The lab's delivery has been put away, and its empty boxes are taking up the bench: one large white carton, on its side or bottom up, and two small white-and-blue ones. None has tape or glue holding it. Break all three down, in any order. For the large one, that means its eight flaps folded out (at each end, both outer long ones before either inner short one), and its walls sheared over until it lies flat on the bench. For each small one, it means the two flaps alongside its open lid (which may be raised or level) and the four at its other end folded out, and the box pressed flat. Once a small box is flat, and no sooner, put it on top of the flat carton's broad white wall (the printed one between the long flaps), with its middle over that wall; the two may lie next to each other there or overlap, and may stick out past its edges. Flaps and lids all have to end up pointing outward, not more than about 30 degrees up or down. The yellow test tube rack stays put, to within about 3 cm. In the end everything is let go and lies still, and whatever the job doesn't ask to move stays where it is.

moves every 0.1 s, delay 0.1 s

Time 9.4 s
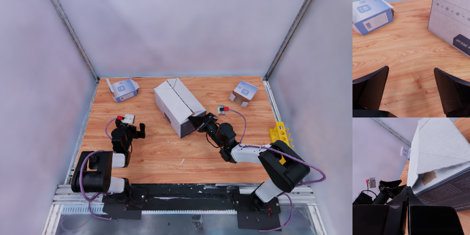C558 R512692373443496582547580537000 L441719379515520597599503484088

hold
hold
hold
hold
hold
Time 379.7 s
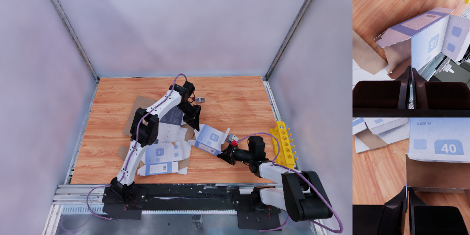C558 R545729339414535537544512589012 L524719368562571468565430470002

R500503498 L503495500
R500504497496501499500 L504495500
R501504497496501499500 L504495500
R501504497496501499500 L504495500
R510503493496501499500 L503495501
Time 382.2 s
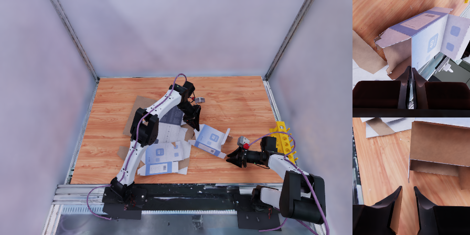C558 R556727334411535530536512593021 L524718368563571467565430471002

hold
hold
L503503508500499500498
L507505515500498500498
L509510519500496500498
L509523516497495502498
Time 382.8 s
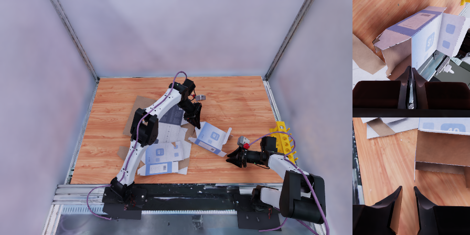C558 R556727333411535530536513593021 L526714371565570471562429467002

L505539511492494505498
L505545513492493505498
L505544514494493504498
L504540514496493503498
L502534511497494502498
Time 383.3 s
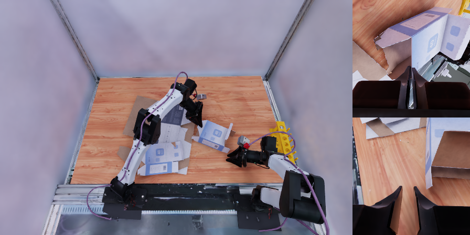C558 R556727334411535530536512593021 L529719375566570473564429472002

L500537509497496503498
L498539505496497504498
L497537505496497504498
L497539504495498504498
L496542502495498505498
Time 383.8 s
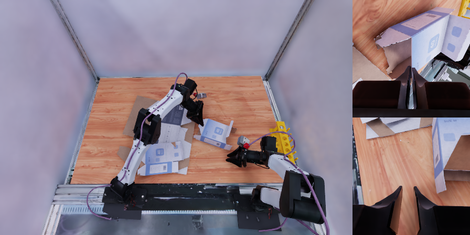C558 R556727334411535530536512593021 L531721377568569476563428472002

L495543501494498505498
L495545502495498506498
L494545501496498506498
L494544501496499506498
L493544502496499507498
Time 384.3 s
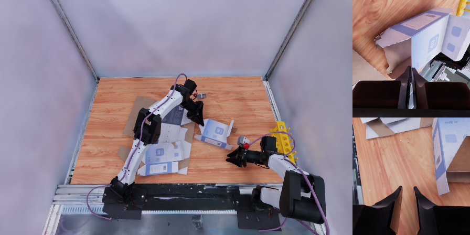C558 R556727334411535530536512593021 L531721377570567475562426474002

L492543502498499508498
L492543502498499508498
L492543502498499508498
L492543502498499509498
L492541501498499509498
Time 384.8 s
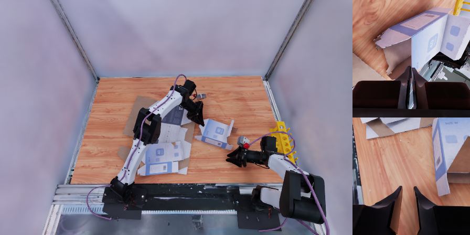C558 R556727334411535530536512593021 L532722377572565474560424476002

L492541500498499510498
L492541500499499511498
L492540500499499511498
L492540500499499511498
L491540500499499511498
L491540500499499511498
L491540500499499511498
L491540500499499511498
L490540500499499511498
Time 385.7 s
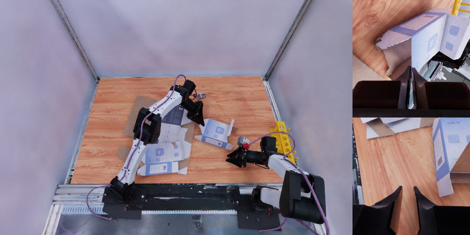C558 R556727334411535530536512593021 L532722378573563474559423476002

L489539500499500511498
L500500500500500500498
L500500500
hold
L499503501
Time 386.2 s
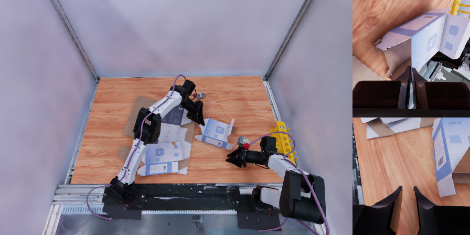C558 R556727334411535530536512593021 L532722379574563474558422477002

L500505502
L501507504
L503509509
L505512515
L506515517501497503498
L504517516501495505498
L502516511500492506498
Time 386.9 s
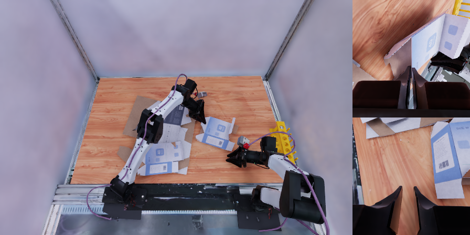C558 R556727334411535530536512593021 L534726383573563476559423477002

L504509513502491505498
L506505512502490503498
L506503510502489503498
L505501508502492501498
L504496508504494500498
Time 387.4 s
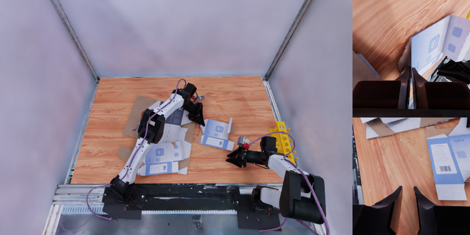C558 R556727334411535530536512593021 L534735385571568480566426484002

L504498508504496501498
L502501507504497501498
L501504506504497502498
L501505505503498502498
L500506504503498503498
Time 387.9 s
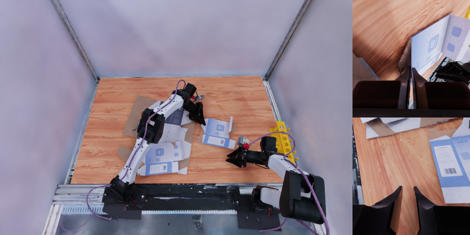C558 R556727334411535530536512593021 L535735386573566483565425485002

L499508503503498503498
L499508503503498503498
L498508503502498504498
L497508503502498505498
L497508502502498505498
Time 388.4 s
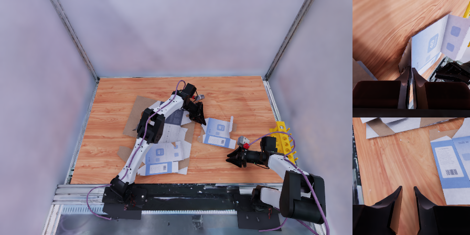C558 R556727334411535530536512593021 L536735387574565484563424484002

L497508502502498505498
L497508502502498505498
L497508502502498505498
L497508502502498505498
L497508502502498505498
L497507502502498504498
L497508502502498504498
L497508502502498505498
L497508502502499505498
L497507502502499505498
L497498502502499505498
L497488502502499505498
L497479502502499505498
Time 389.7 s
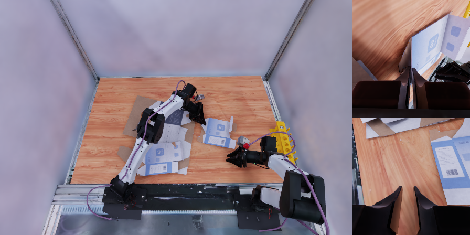C558 R556727334411535530536512593021 L536735387574566484564425484002

L497470502501499503498
L497468500
L499465498499501497498
R503490506500499494500 L486466496499501494498
R506480512500498487500 L474465495499500493498
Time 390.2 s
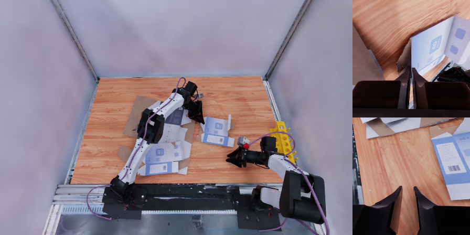C558 R556727333411535530536513593021 L533734388566574488573433485002

R507477514501498486500 L474464494499500492498
R510471520503497482491 L466462499501499492499
R511474516500498481491 L466460504504498490498
R510480512498498483493 L472460501504500489498
R505481518498498483500 L469459501504499489498
